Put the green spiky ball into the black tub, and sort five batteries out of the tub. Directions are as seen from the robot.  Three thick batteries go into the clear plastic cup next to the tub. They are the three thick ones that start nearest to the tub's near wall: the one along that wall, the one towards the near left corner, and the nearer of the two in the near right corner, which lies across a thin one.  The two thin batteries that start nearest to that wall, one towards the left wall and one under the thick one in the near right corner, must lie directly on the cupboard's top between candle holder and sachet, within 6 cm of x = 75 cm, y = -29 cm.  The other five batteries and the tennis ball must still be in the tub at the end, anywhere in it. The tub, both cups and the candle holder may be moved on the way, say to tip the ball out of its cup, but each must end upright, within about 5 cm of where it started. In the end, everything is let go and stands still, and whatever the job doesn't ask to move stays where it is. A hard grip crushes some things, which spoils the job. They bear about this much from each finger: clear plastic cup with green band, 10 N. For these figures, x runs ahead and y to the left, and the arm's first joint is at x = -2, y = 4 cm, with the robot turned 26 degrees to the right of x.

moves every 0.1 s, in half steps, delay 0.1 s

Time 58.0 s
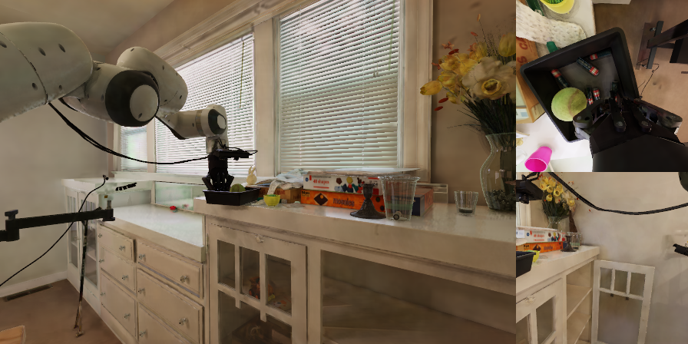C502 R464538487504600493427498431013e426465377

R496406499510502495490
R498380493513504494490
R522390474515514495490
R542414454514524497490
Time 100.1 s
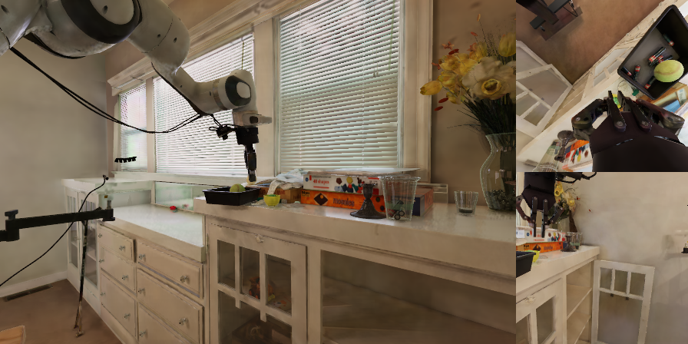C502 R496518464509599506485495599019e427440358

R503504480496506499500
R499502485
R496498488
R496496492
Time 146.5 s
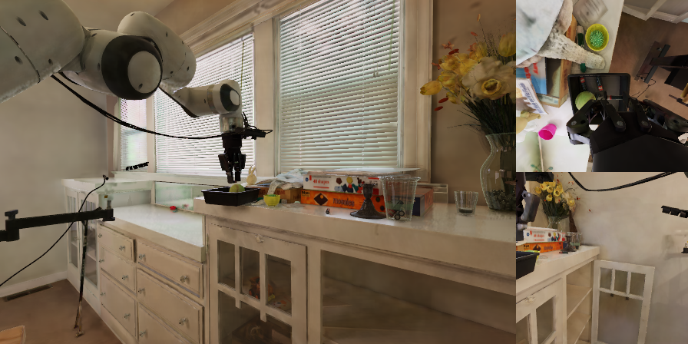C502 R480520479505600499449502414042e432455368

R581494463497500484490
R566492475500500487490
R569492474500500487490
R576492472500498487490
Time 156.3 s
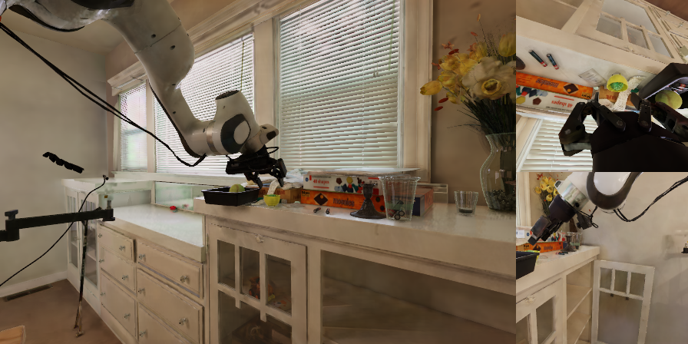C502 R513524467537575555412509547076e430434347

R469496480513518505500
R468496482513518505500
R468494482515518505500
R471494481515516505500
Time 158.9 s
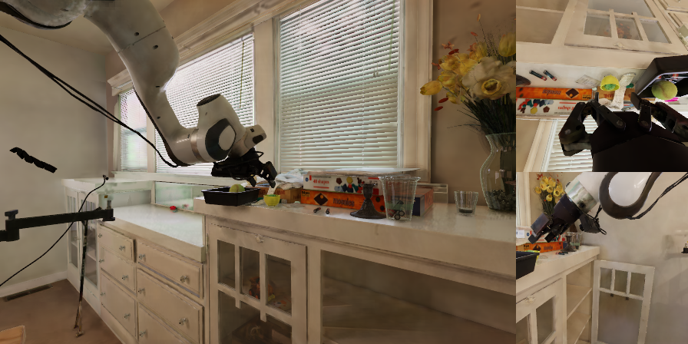C502 R507523465541570558419500559076e424431348

R503504503
R503504503
R502504501
hold
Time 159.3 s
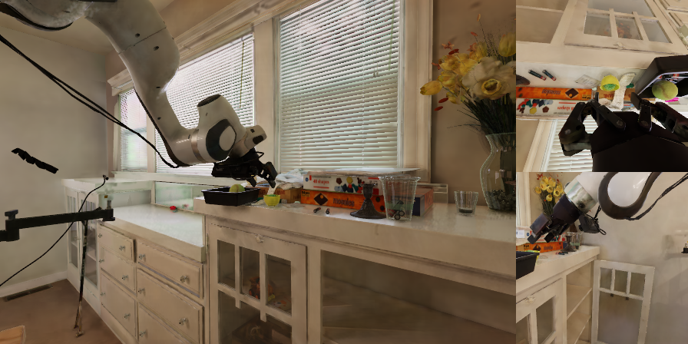C502 R507523466541570558419500559076e424431348

hold
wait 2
R509514503
R521530506
R526540516500502500500
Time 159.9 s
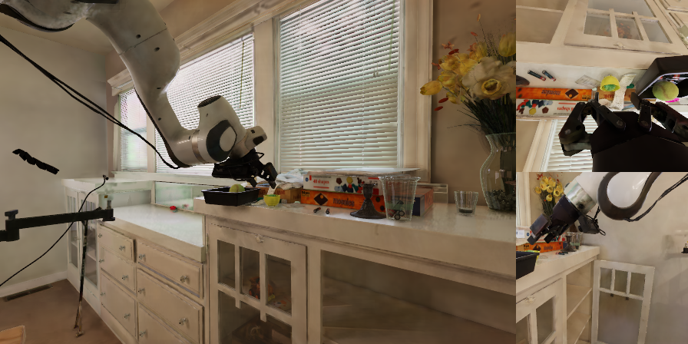C502 R508525466541571557419500559076e425432349

R530542522
R527536527
R522528527
R521520525
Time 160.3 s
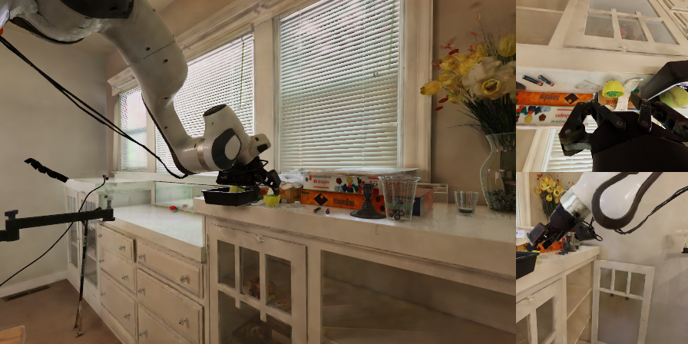C502 R511531468542571557419500559076e427436353

R518514521
R517512519
R515512516
R514512514
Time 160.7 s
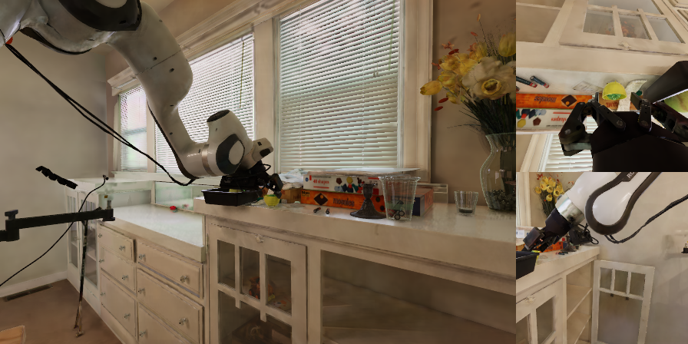C502 R513533471542571557419501559076e429439355

R513512511
R510508508
R509504505
R506500502
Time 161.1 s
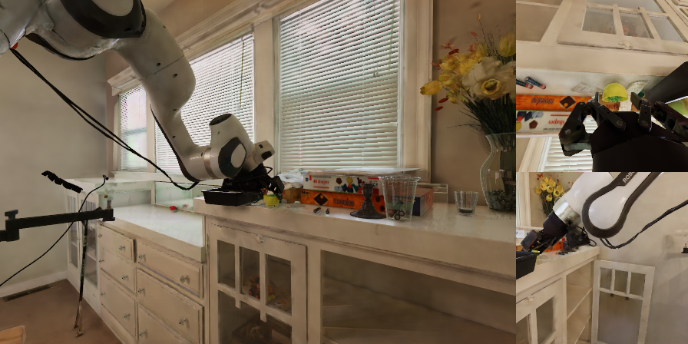C502 R514535472542571557419501559076e430441357

R506498502
R504498499
R504498499
hold
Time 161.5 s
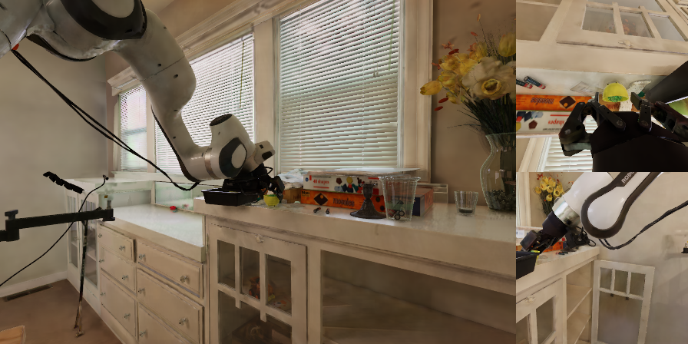C502 R514535472542571557419500559076e430441357

hold
hold
hold
hold
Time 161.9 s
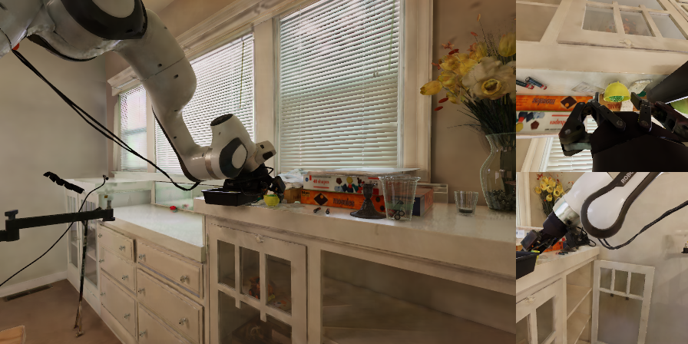C502 R515534472542570557420500560076e430441357

hold
hold
hold
hold
R500500500501498498460
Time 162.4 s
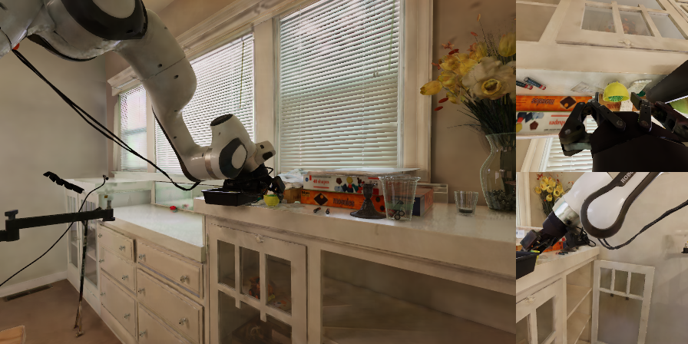C502 R514534473542570557420499559076e430441357

R500500500500500500460
R500500500500500500460
R498500499500500500460
R498502499500500500460
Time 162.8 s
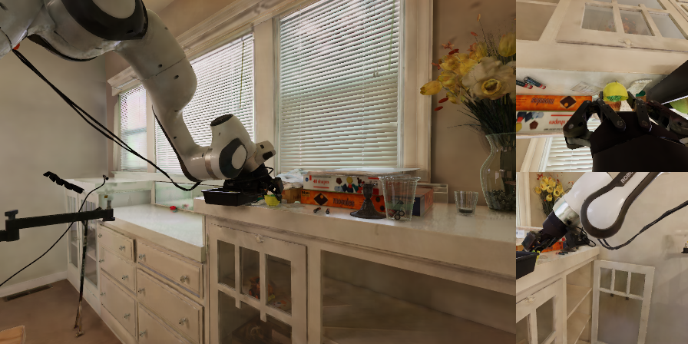C502 R514534473542570558419500559057e430441357

R498500499500500500460
R498500499500500500460
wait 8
R498494499491488497490
R498488499482476491490
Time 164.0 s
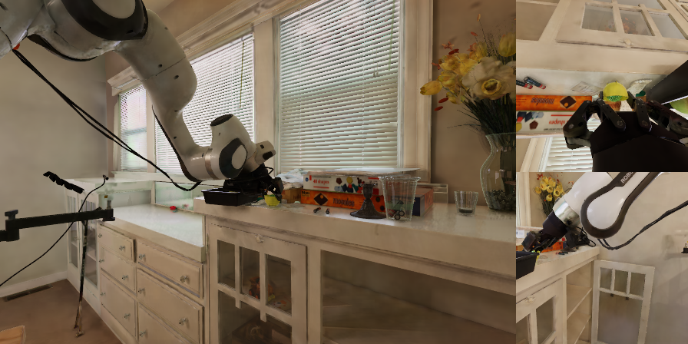C502 R514534473542570558419500559057e431441356

R497482497474466491490
R500474494466460488490
R501466492464458487490
R499460491463456485490
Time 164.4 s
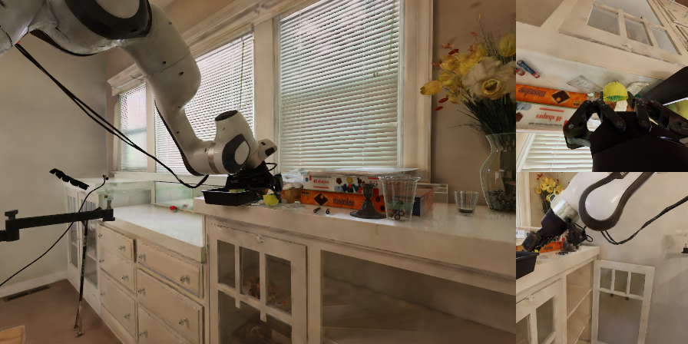C502 R513533474535575556410511542057e434440353

R494458494463456485490
R492458493463456485490
R489460494463456485490
R488460493464456483490
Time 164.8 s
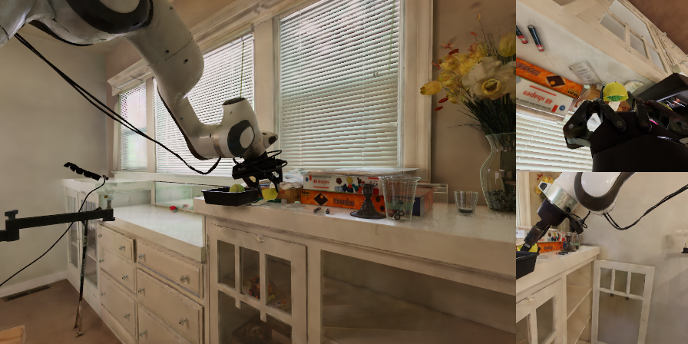C502 R511528475528581551404522518057e435439350

R486462493464458483490
R483464494464458483490
R481466493462458482490
R481466495462458482490
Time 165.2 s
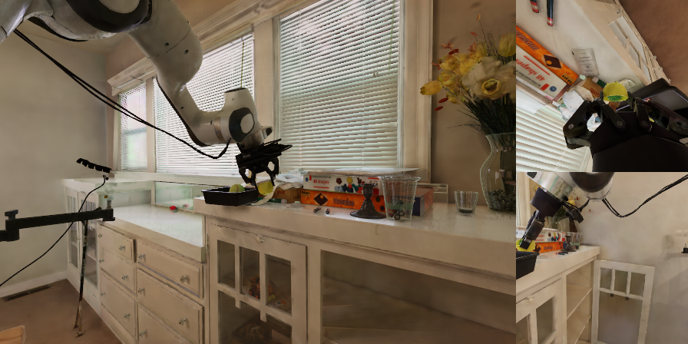C502 R507525476524586544404529496057e435438349

R481468495462458482490
R479472499463458480490
R477476500463460480490
R475482504464460481490
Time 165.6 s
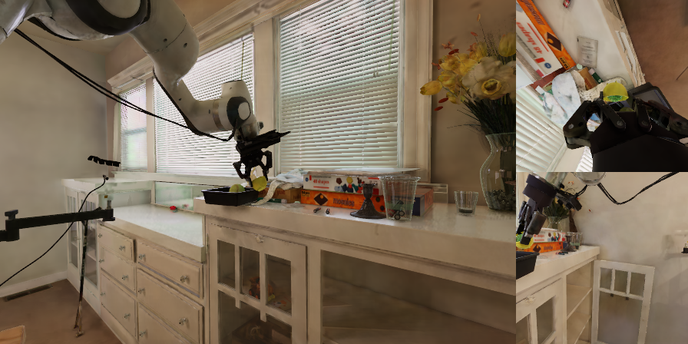C502 R501521477522591535411533469057e434438350

R476488506464460481490
R480492508464460481490
R484496509464460481490
R484498509464460481490
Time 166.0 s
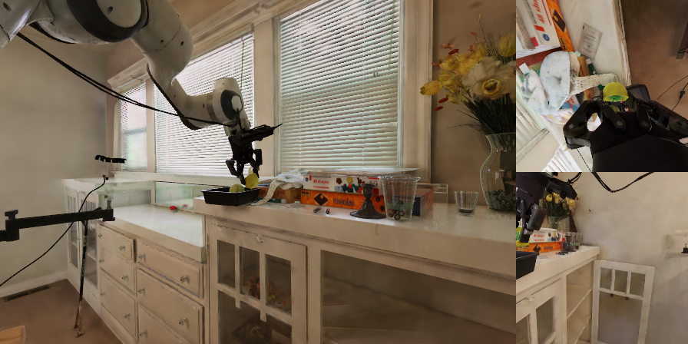C502 R492520478522595524425532442057e431440354

R488500510464460481490
R490500509465462479490
R493502508465462479490
R495504507465462479490
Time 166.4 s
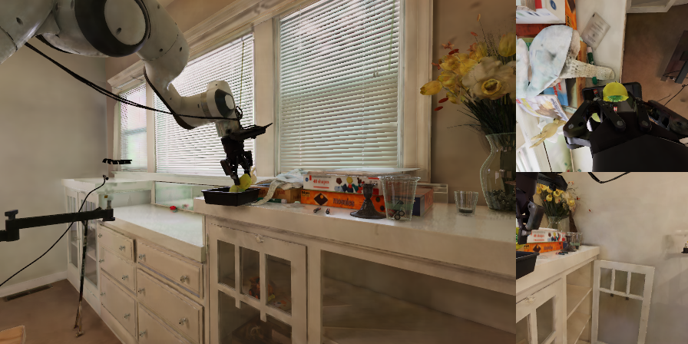C502 R486521480525596514443526422057e430443359

R500506506465462479490
R504506506465462479490
R509508505466462477490
R513508505466462477490
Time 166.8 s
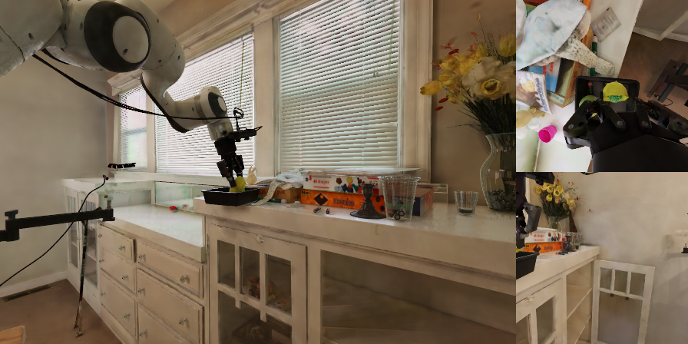C502 R482523481529596505461517409057e428446363

R516508502467466473490
R522506499468470470490
R527498497476480472490
R529496496479488463490
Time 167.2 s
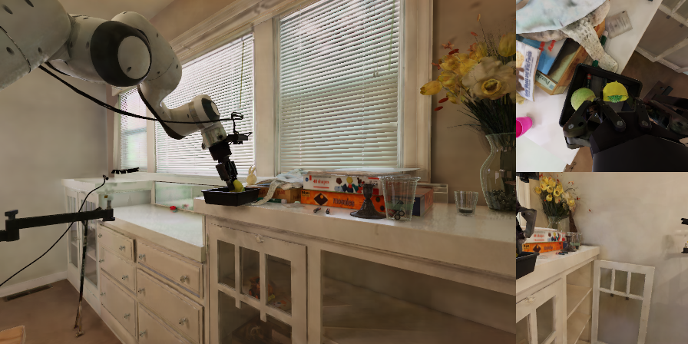C502 R479527483538593498484504401057e425450368

R532492494483492453490
R531488492487498459490
R527492491491504454490
R528490487494508447490
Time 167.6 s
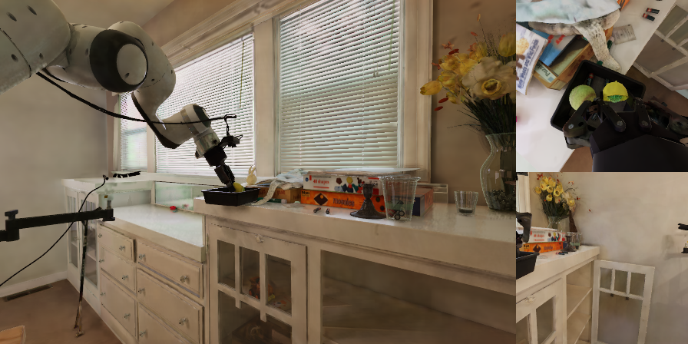C502 R479529484552586495492499400057e422452371

R531488484495510439490
R527486484496510435490
R526480486498510435490
R526474486498508435490
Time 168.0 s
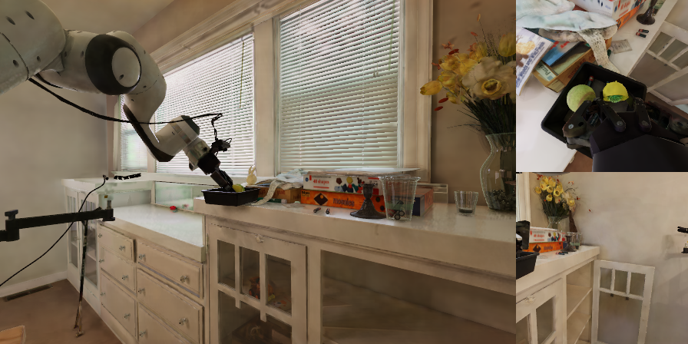C502 R480531483571569492491497400057e416454374

R528470487501508449490
R527468489504508465490
R529464489506508477490
R531462490507508481490
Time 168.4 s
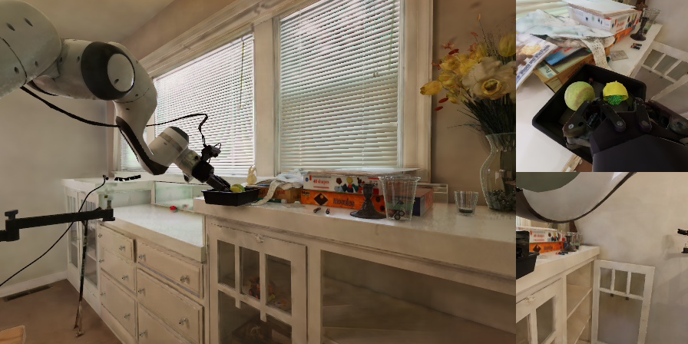C502 R480532483581558490491496400057e413455376

R529462489508508484490
R527464491508508484490
R518468492507506488490
R510476495505504491490
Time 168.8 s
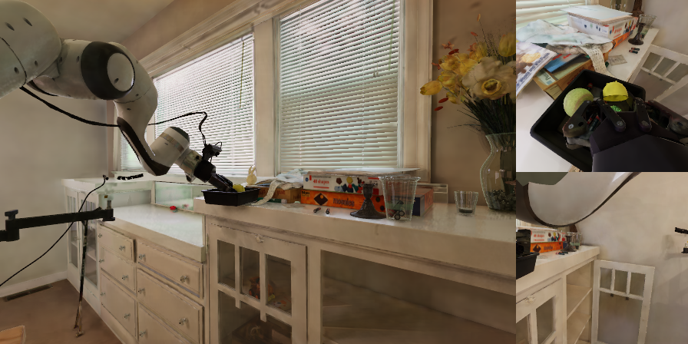C502 R483529482584554490489498401057e412455376

R501486496
R499494497
hold
R499504497
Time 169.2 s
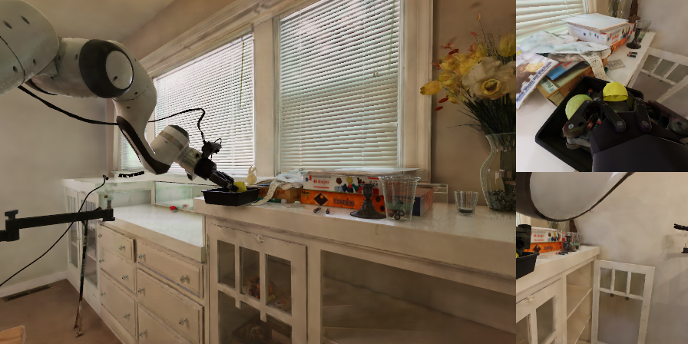C502 R484527482585552490487501401057e412455376

R499504496
R499504497
hold
hold
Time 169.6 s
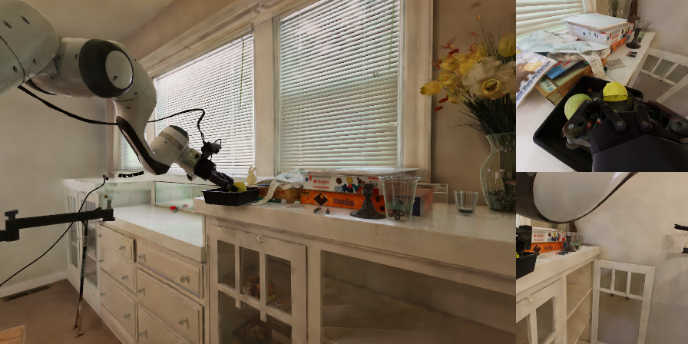C502 R484527482585552489487500401057e412454376

hold
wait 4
R501498503511508506490
R501494503524518511490
R502490501534524517490
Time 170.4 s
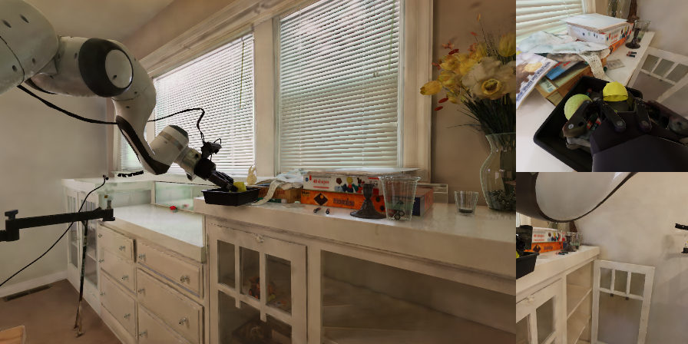C502 R484527482585552489485504401057e412454375

R502490501539530522490
R503488503542530526490
R502490505544530526490
R504492506546530527490
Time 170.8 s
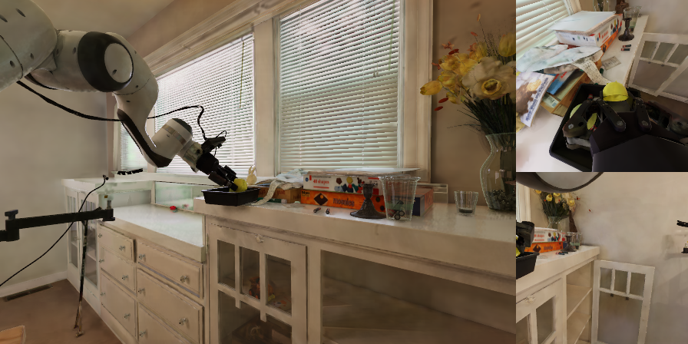C502 R485524480580559488472519406057e413452374

R507492505546532527490
R509492503546532527490
R512492502544530526490
R515494499544530526490
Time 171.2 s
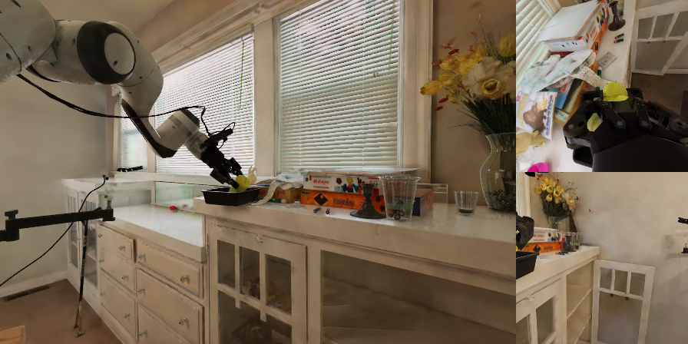C502 R487521480571570491454537419057e417449371

R518494498544530526490
R520496492544530526490
R522498491544530526490
R525500490544530524490
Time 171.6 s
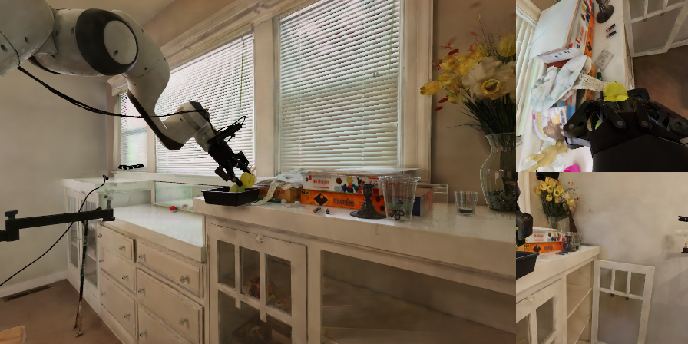C502 R492519479563577497439547436057e420446367

R526500488544530524490
R526502488544530524490
R526504486544530526490
R528506487544530526490
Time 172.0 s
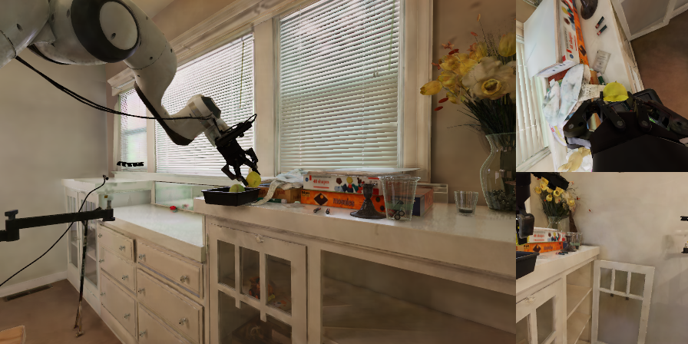C502 R498519478556582505426553458057e424443362

R528508487544530524490
R530510487544528524490
R527512489544528524490
R526514488544528524490
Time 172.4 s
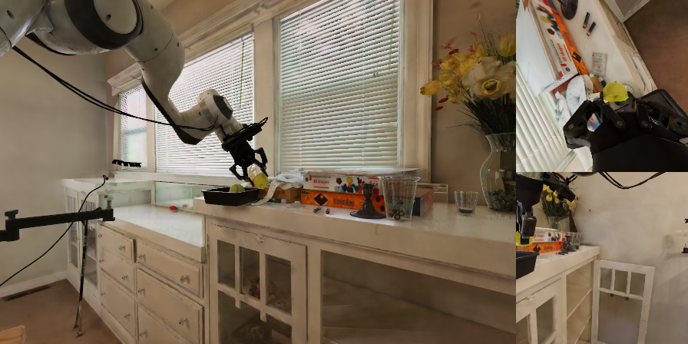C502 R505520475550585516417552481057e428440357

R525514490544530524490
R522516491545530523490
R520518492545530523490
R517518493543530522490
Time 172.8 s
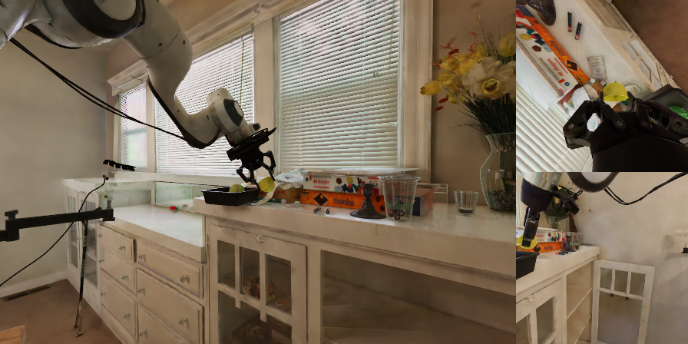C502 R509523474546585526412547502057e430439354

R517520493543530522490
R515518493543530522490
R515518495543530522490
R513518494543530522490
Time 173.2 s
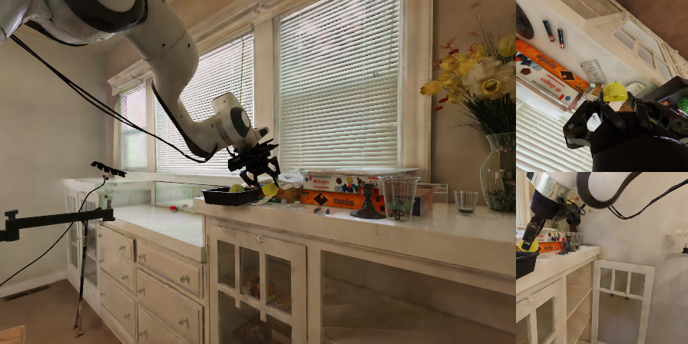C502 R512527473542582539410533527057e433438351

R512518496543532522490
R509518499544532520490
R508518501544532520490
R507518505542530519490
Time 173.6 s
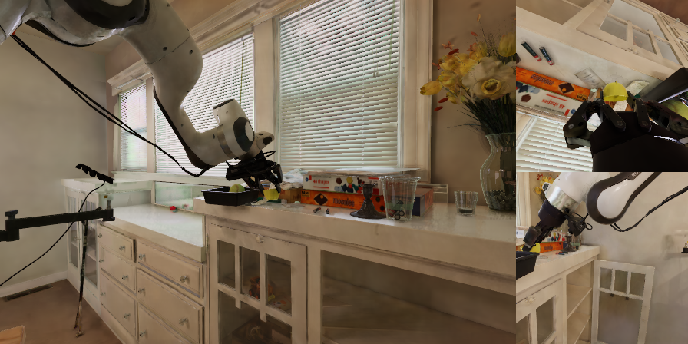C502 R514530472541576550413516547057e434439351

R504518508540530519490
R504518512529520513490
R505520515516512508490
R507518515508506503490
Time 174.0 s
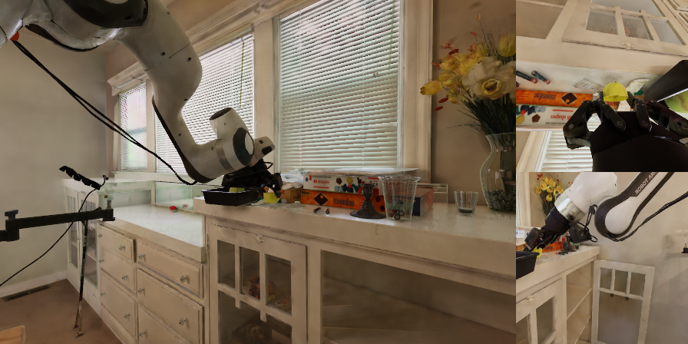C502 R513533471541571557419501558057e433439352

R509514516
R511514517
R509512516
R509510516
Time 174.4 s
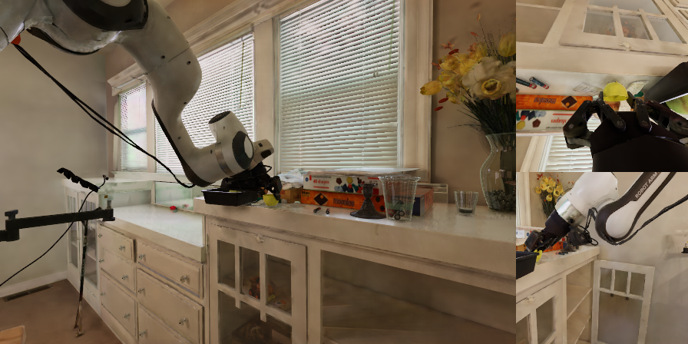C502 R513534471542571557419501559057e433440353

R512506515
R512504515
R512504515
R512504515
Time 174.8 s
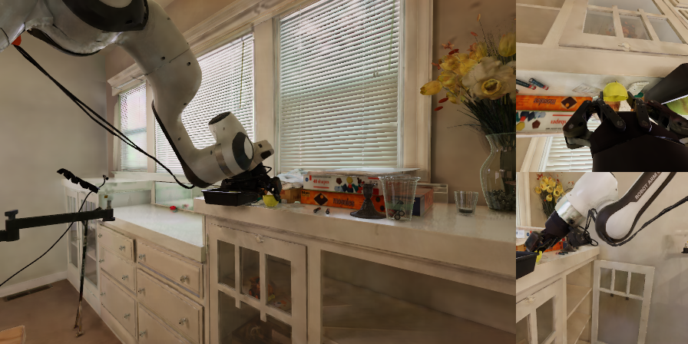C502 R513534471542571557420500559057e432440354

R510504514
R510504514
R509504512
R505504508
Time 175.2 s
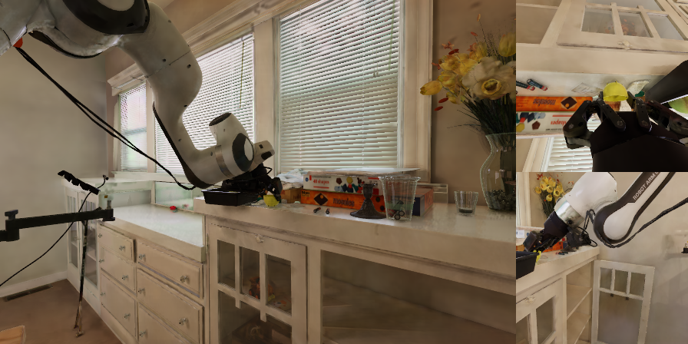C502 R514534472542570557420499560057e433441354

R503504503
R502504501
R499504497
R499504496
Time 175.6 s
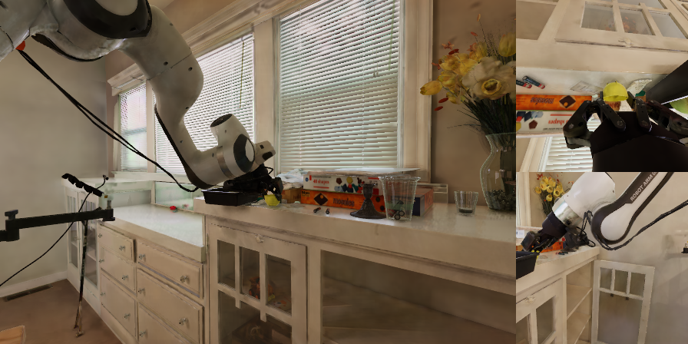C502 R514534473542570558419500559057e433442355

R499504496
R499504496
R499504496
R499504496
R499504496
R499504496
R499504496
R499504496
R499504496
R499504496
R499504496
R499504496499500502515
R499504496499500502515
R499504496499500502515
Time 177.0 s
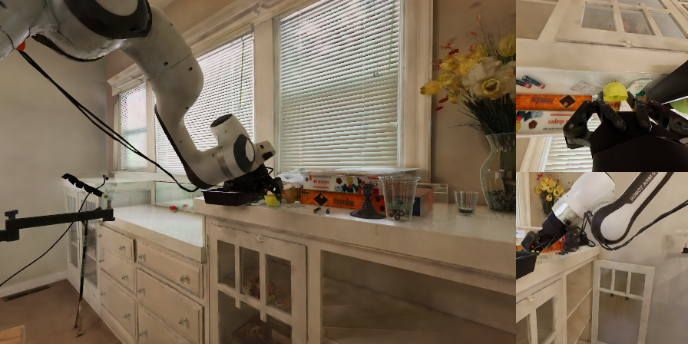C502 R515535473542571557420500559063e433442355

R498496499502500501509
R495484507
R495478509
R497478509
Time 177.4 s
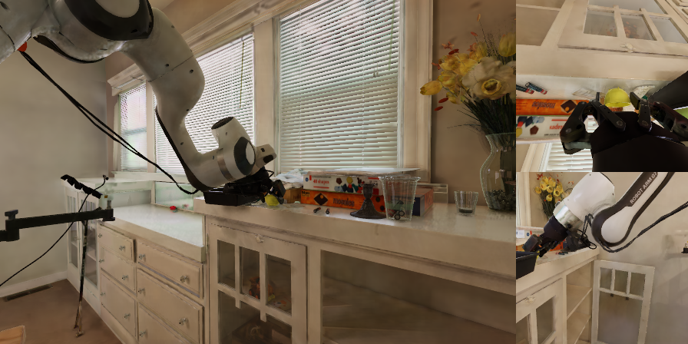C502 R514537472542571556420500560072e434442355

R498480506
R501484503
R502492501
hold
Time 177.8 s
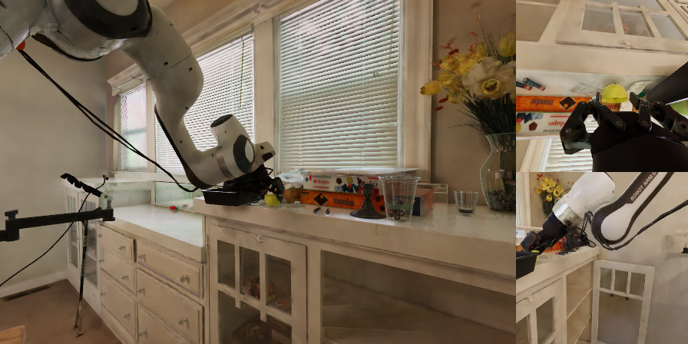C502 R514535473542570557419500559072e433441355

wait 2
R489482483
R479460471
R464444457496496499500
R453434449492492497500
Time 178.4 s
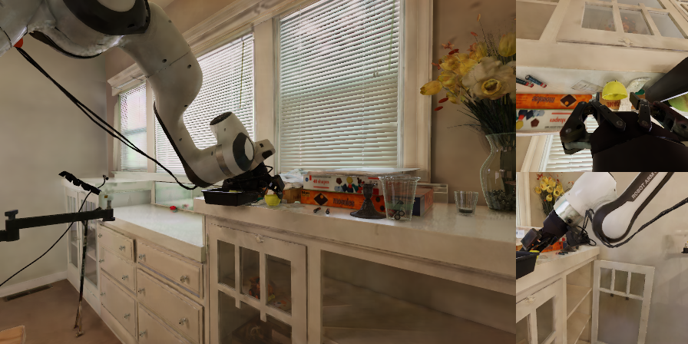C502 R514532472542570558419499559072e432440353

R443448456484482492500
R440470466474474489500
R438488478467468484500
R440498485464462483500
